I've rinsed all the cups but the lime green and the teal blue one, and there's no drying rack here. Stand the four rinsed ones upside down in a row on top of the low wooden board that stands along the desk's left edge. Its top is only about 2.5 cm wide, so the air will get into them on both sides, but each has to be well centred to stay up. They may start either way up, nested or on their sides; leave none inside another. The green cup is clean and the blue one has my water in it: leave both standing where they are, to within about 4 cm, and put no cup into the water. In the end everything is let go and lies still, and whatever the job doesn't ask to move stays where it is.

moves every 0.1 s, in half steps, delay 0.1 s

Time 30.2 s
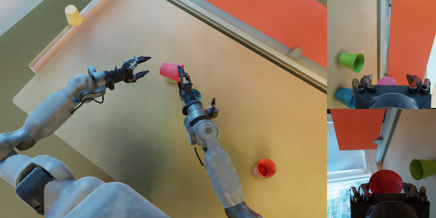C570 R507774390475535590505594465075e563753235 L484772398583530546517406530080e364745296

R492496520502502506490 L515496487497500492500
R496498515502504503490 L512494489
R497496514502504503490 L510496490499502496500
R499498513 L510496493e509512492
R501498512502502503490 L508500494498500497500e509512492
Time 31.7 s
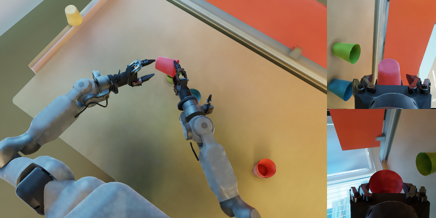C570 R502773395474531592498595468075e560754239 L488771394586524545510406532080e367749294

hold
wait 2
L521506510499498498500
L541512518499496498500
L543514516
L534510518
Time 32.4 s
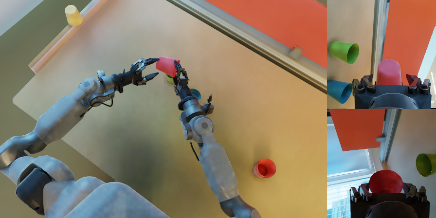C570 R503773395474531592498595468075e560754239 L494772396586523546508406533080e371752295

L523508516
L520506511
L509506506498498501466
Re508492504 L502502503500498500466
Re508492504 L500502500500500500476
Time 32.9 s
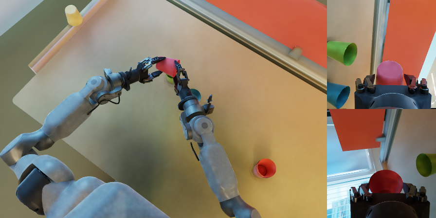C570 R503773395474530592498595468075e560754239 L499773399585524547508406533065e376755298

L501502497500500500486
L501502497501500502486
L501502497500502500486
R497500499498500501515
R497500499498500501515
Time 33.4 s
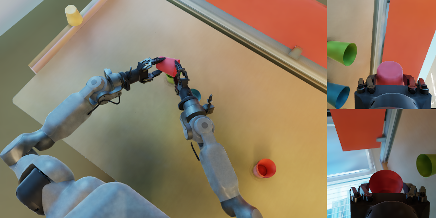C570 R503773395474531592498595468076e561753239 L499773399585523547508406533061e376755298

R500498500500500500512
hold
hold
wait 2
R522498482499500498500 L472502512501500504490
R543494463499500496500 L447504525502498506490
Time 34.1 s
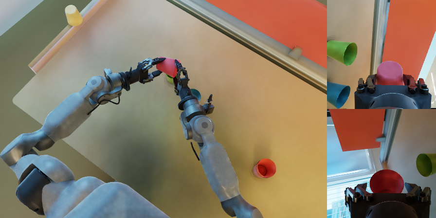C570 R503773395474531592498595468089e562752239 L498774399586524546508406533061e375754299

R559498452495500486500 L430506536505496514490
R557508446491500480500 L433510534505496521490
R556504447492500478500 L435506536506496523490e473472507
R552506445492500478500 L436506534506496523490e476474504
R553510444491500477500 L435506533507496524490
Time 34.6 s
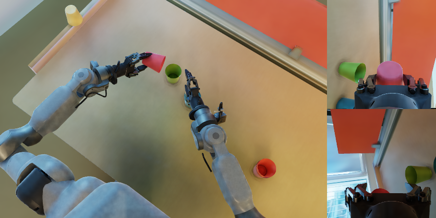C570 R515774382478539589511592462089e571748229 L482776407580535549523407530061e368747301

R551508443491500477500 L435506536509496523490
R552508445491500477500 L435506536509494523490
R552508445492500478500 L432510535507494524490
R552510445492500478500 L433506534506496523490
R551512443491500477500 L433506537506496523490
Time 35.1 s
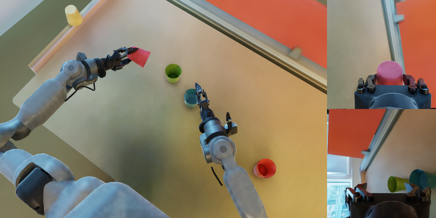C570 R528777368487549586528585455089e580740219 L466778415569548554542413525061e361738303

R551510443491498477500 L433508537505496525490
R551508443491498477500 L433508534505496525490
R553510444491500477500 L435506536507496524490e492482506
R551510443492500478500 L435510536507494524490e493484505
R549510441491500477500 L435508536508494522490
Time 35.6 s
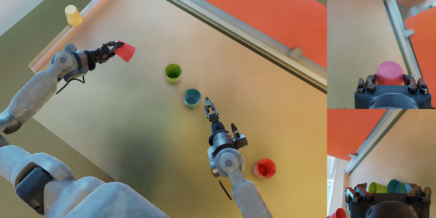C570 R540780354497558582545574450089e586733208 L449781423555560559560423522061e357731306

R549512441490500478500 L432506535506496523490
R546510444491498480500 L432508535506496523490
R551510443491500477500 L433506537507496524490
R552510442491500477500 L433510534507496524490
R548510443491498480500 L433510534507496524490
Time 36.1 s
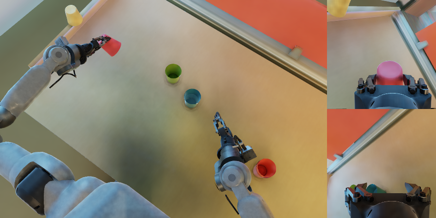C570 R553783339508564577558559444089e590725198 L433782432539566565575436520061e355724309

R551510443490500478500 L435510533504496524490
R551510443491500477500 L435510533504494524490
R548510443492500478500 L435506536507494524490e503496508
R550514439490500478500 L436508534507496524490e503498508
R547516438490500478500 L438508533508496522490
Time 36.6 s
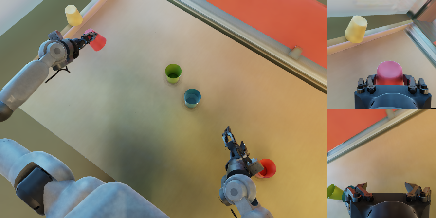C570 R565786325521566572569543441089e591717188 L416785440521569569587454519061e355720312

R547514441490500478500 L433508534506496523490
R547516438488500479500 L433506534506496523490
R548514440490500478500 L435504536506496523490
R547514438490500478500 L436506534506496523490
R544516438489498481500 L433506534507496524490
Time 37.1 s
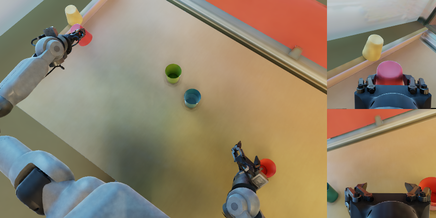C570 R578788311534566567575523439089e590711179 L400787449505568574594472520061e356718316

R547516438491500480500 L433508534507494524490
R548516440490500478500 L435508533506494523490e517522510
R526516460492500488500 L463506521504496512490
R524514469493500490500 L470508516504498509490
R529512468494500487500 L463506521505498514490
